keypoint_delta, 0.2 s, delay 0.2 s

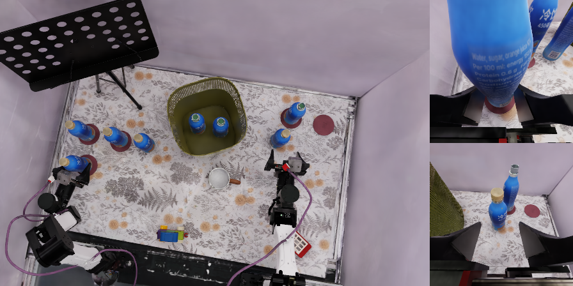R 249 1361 153, 10 19 98, 99 -2 -10, 86. L -509 1479 129, 34 10 93, 94 -1 -34, 52. Camera 1547, 0 99 14, 100 0 0

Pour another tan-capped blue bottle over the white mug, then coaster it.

R500502500497504500506503499 L503498500463501513539499486
